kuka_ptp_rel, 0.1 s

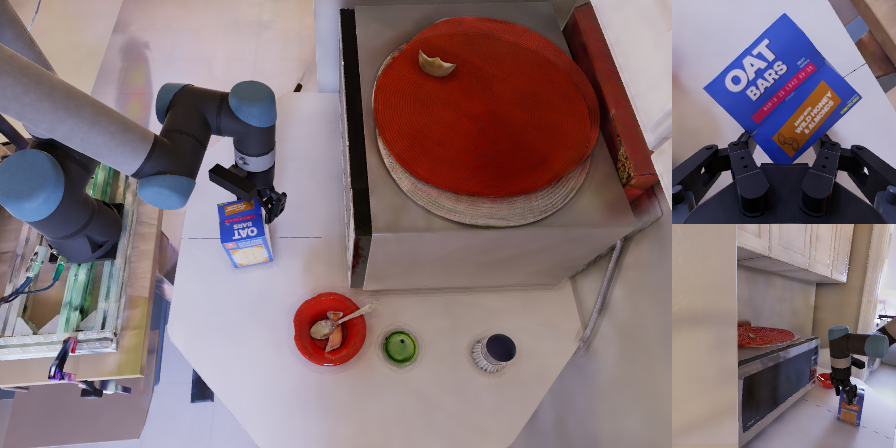R joints -193 -86 133 -131 -102 114, 383 -2 104, -14 -18 -97, -81 59 1, 61. Camera 515 -454 925, 4 44 -90, 100 -8 1

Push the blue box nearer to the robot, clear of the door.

PTP_REL {A1 -0.78, A2 -0.54, A3 0.62, A4 -0.31, A5 -0.08, A6 -1.78}
GRIP(60.6)
